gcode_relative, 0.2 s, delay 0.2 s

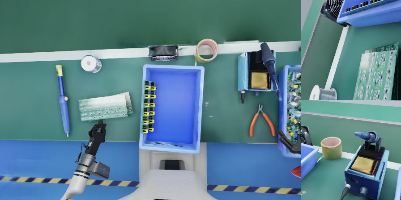R 227 -411 169, 73 32 -60, 38 -92 -2, 62. L 230 298 68, 81 -19 -55, -58 -27 -77, 19. Camera 355 -11 865, -2 12 -99, -2 -99 -12

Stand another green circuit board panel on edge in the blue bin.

T2 G91 G1 X-2.8 Y1.5 Z-3.7 A5.7 B-2.6 C-0.3 S20.3
